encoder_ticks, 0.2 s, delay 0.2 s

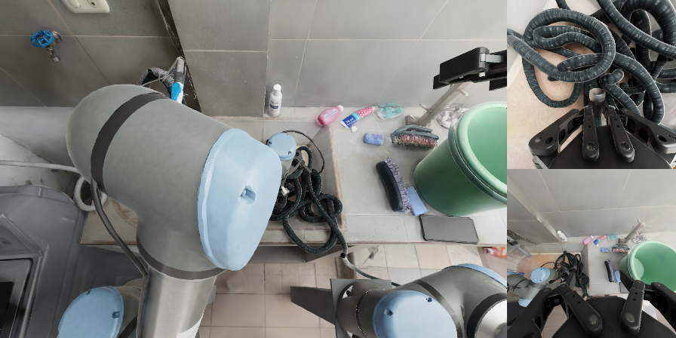R joints -72 -55 -111 -78 82 16, 376 -346 610, 46 0 -89, -1 -100 -1, 88. L joints -118 -127 -120 -23 90 22, 385 -66 74, 0 0 -100, -78 -63 0, 22. Camera 71 1 921, 42 0 -91, 1 -100 0
1229,1424,783,1164,2984,2228,88,701,603,684,1785,3075,2300,22

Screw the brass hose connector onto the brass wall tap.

1229,1424,783,1164,2984,2228,88,706,653,666,1754,3075,2305,0
